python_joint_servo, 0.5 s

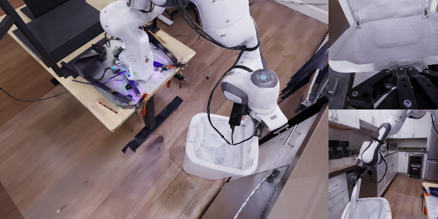R joints -9 30 15 -124 3 176 -19, 650 74 -105, 36 14 -92, -33 94 1, 0. Camera 516 -398 626, -30 34 -89, 75 66 0
arm.servo_j([-0.162, 0.526, 0.259, -2.167, 0.051, 3.070, -0.324])
arm.gripper.move(0.000)

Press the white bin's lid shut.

arm.servo_j([-0.165, 0.439, 0.196, -2.352, 0.014, 3.012, -0.339])
